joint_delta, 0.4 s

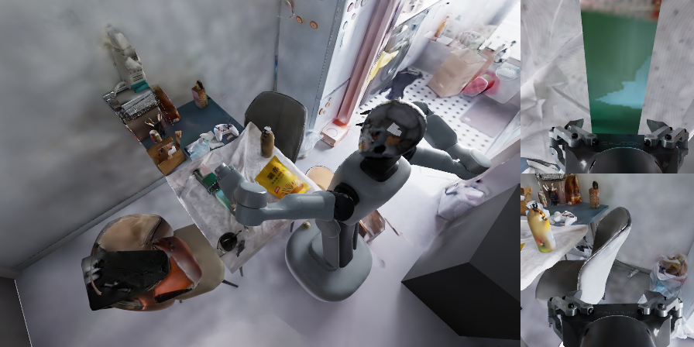R joints -135 50 111 122 56 -30 -49, 300 -448 219, 76 31 -57, 38 -93 1, 101. L joints 102 36 -41 -98 43 -20 16, 549 424 75, 48 4 -88, -9 100 -1, 101. Camera -98 659 1201, 41 -35 -84, -65 -76 0

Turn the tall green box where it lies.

L545513483526499518488500
